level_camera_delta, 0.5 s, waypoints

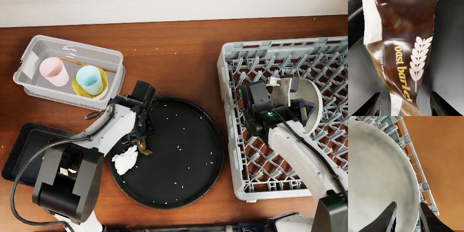R 354 710 299, 87 32 37, 45 -83 -34, 22. L -116 880 276, -3 100 7, 94 1 35, 46. Camera 902, 0 93 36, 100 0 0

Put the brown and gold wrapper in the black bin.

R442466510514501507499 L500500501500499500454
